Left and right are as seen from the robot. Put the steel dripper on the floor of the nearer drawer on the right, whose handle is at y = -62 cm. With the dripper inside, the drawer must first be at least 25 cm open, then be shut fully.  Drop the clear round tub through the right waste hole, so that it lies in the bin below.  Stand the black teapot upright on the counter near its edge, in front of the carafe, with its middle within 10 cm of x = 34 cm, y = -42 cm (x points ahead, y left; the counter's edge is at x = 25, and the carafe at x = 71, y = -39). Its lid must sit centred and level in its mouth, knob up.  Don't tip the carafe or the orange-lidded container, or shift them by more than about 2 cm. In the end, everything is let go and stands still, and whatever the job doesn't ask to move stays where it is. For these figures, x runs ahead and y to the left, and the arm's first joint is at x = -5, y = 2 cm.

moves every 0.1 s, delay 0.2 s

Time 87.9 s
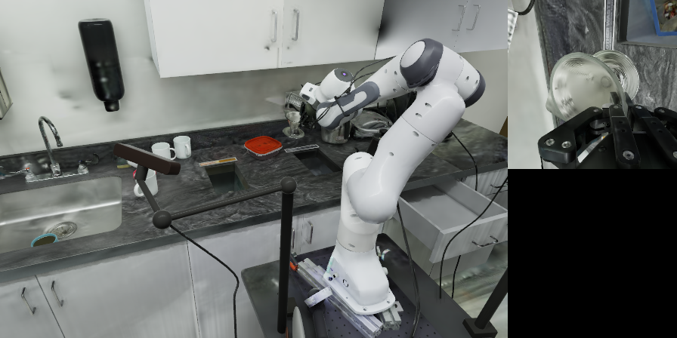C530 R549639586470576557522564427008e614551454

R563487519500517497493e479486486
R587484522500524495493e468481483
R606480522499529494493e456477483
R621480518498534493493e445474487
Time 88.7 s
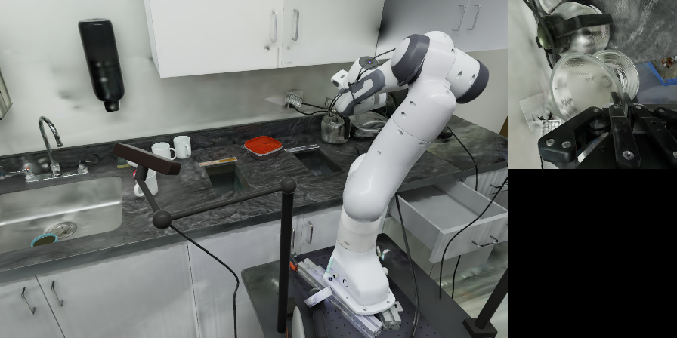C530 R607626596505576565484565426008e602544447

R603507487494531493493e445493533
R609514479493534496493e448499543
R630521468493540497493e451504554
R600522474494530497493e463506548
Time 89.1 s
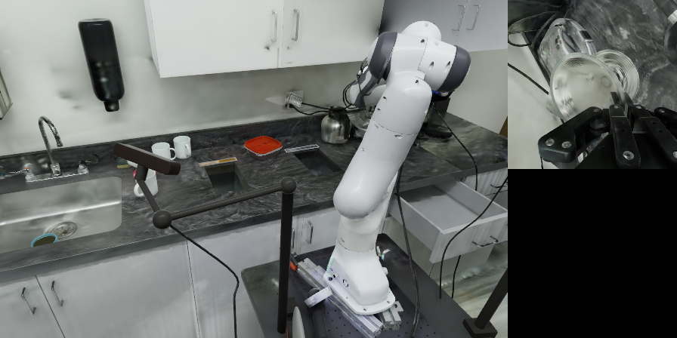C530 R640624591528577558463564433008e590541451

R601531467493531498493e471512556
R601541459493532500493e481518562
R614552446493537502493e490525569
R588546457494528501493e495522557
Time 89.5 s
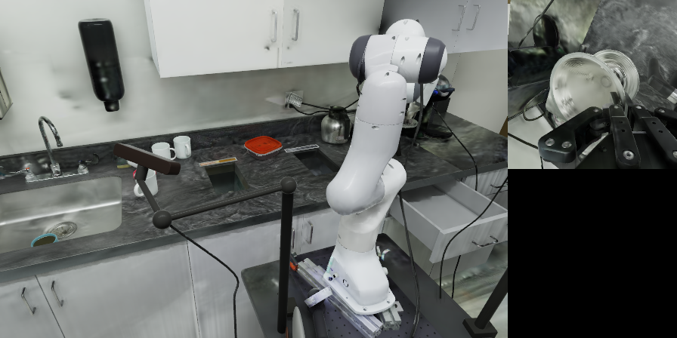C530 R667627582542578546446562444008e584543460

R586554451494528503493e504527558
R582561446495529505493e513531557
R586569435496531506493e523535557
R565558448496523505493e520530545
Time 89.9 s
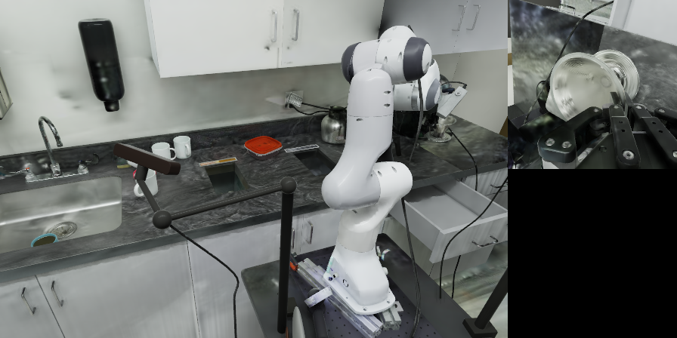C530 R693637568551581530430559460008e584547472

R559561446496522505493e524531541
R551561448497521506493e527531536
R548561446498521507493e530531532
R543557449498519506493e529529527
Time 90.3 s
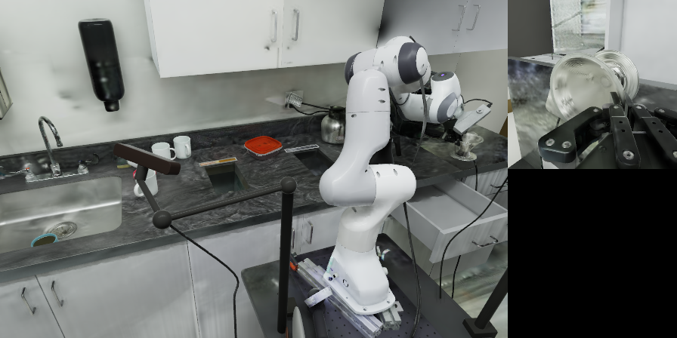C530 R713651550553584515420555478008e590554483

R532548460499514505493e523524521
R519537475499509504493e516518516
R509528485500506504493
R504523490500504503493
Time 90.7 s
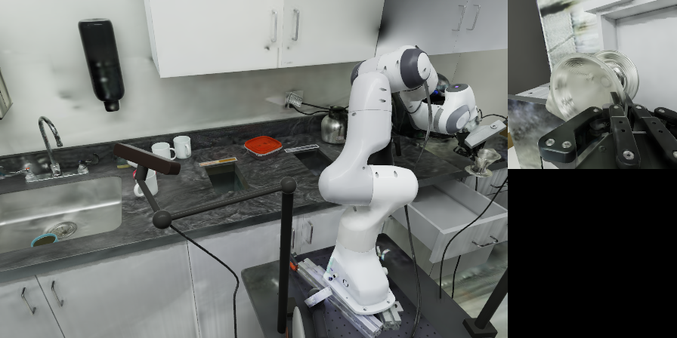C530 R722659541552585509416553486008e594558487

R503522490500504504493
R503522488499504504493
R503523486499504503493
R504520488499503502493
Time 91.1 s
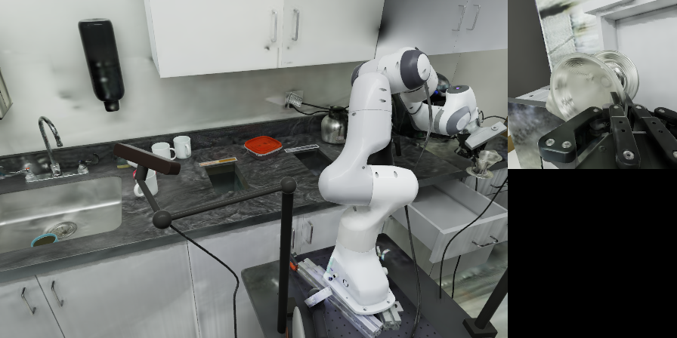C530 R722659542551585509416552488008e595560488

R504514491
R503507496
hold
R501497502
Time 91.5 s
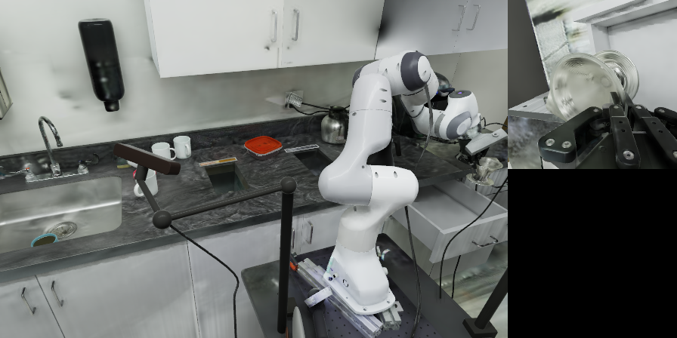C530 R723665538550587506414550490008e596561489

R500496502
R500497501
R499498500
hold
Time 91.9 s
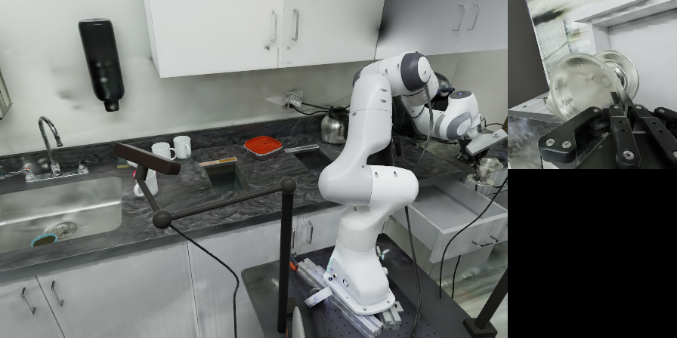C530 R723665539550586506414550489008e596562490

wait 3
R498499499
R498500499
R498500499
R496505497
R494511495
R489524492
R485535489
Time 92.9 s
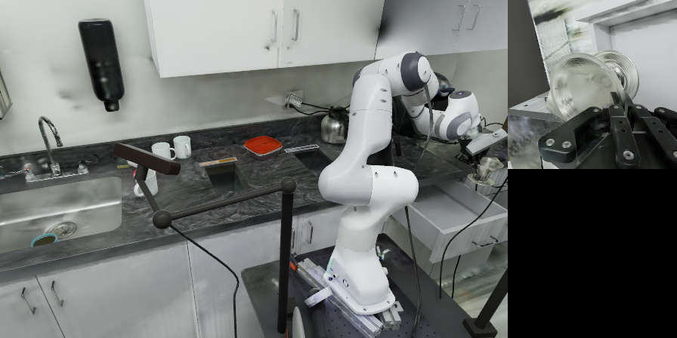C530 R723666538550586506415551489008e596562490

R486533489
R487537488
R488539487
R488544486
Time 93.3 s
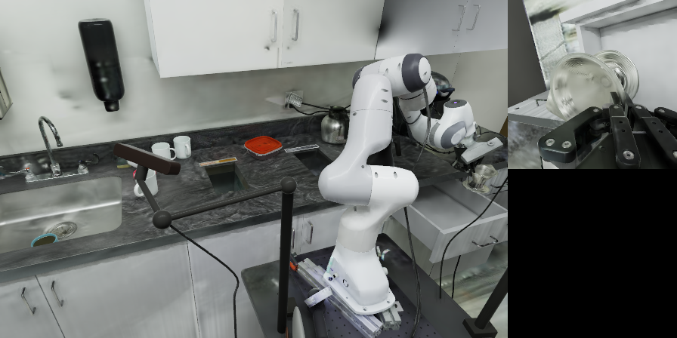C530 R718675535550586507414550490008e597563490

R492537488
R493539489
R494541490
R493546489
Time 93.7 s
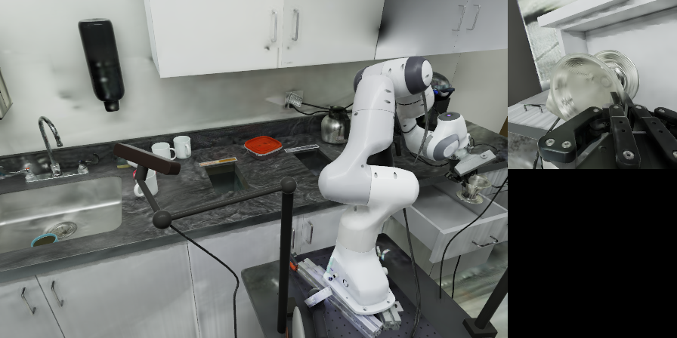C530 R713686532550587507414550490008e599565492

R496539490
R497541490
R498541492
R498541493
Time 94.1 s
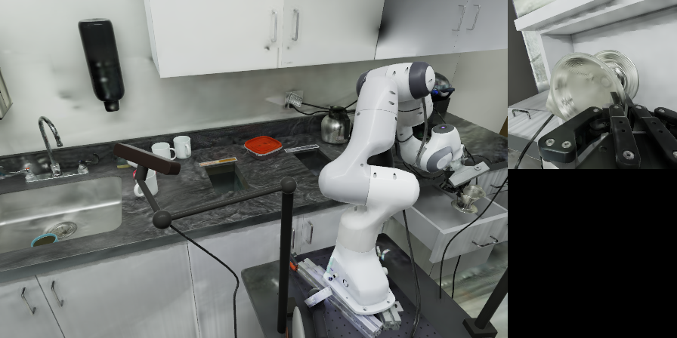C530 R711697530550586507414550490008e603569494

R499535493
R500532494
R501528495
R502525497
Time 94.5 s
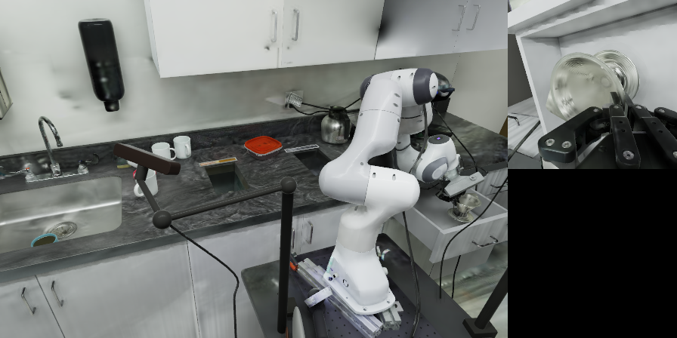C530 R709705528550586507414550489008e606572495

R503523498
R504520498
R505519499
R506519500
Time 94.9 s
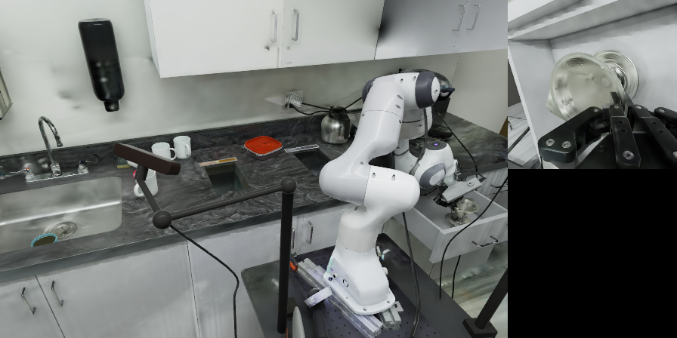C530 R708710528550586507414550489008e609575496

R506519500
R506518500
R506517500
R506514500
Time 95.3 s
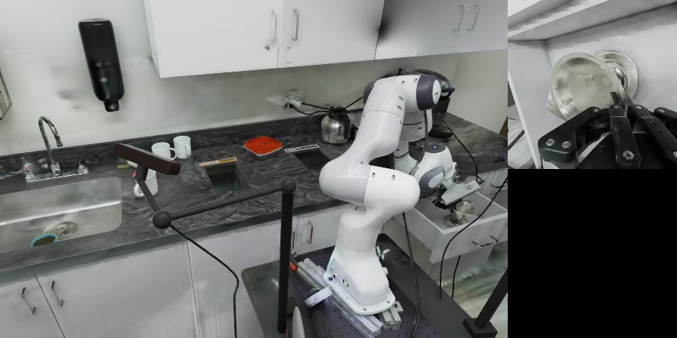C530 R708712528550586507414550489008e610576496

R506512500
R505511500
R505510500
R504509499
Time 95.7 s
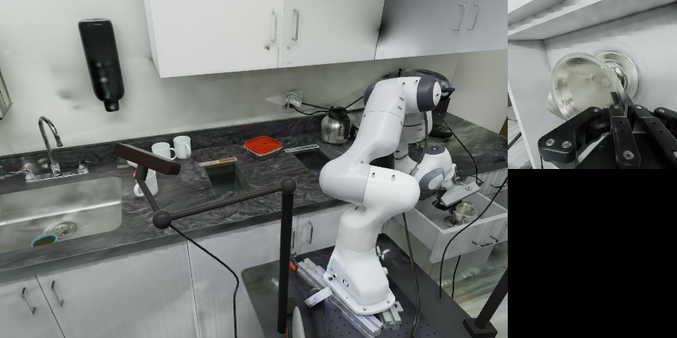C530 R708713528550586507414550489008e611578497

R503507500
R502504500500500500528
R499504499500500501528
R498504499499500501526
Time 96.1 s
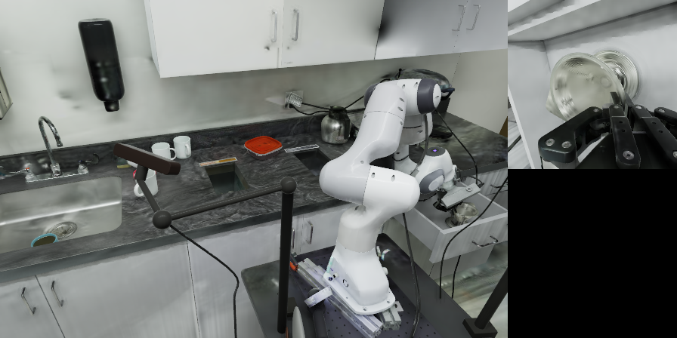C530 R710715528551586507415551489010e612580498

R498501499499500501517
R499499500500500501508
R499498500
R498498500
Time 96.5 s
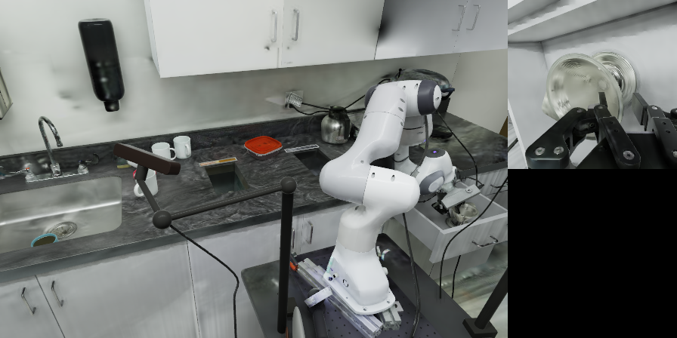C530 R710716528550586507415551489036e612580498

R498498500
R498498500
R498498500
R498498500
R498498500
R498498500
R498498499
R499499499
R499500498
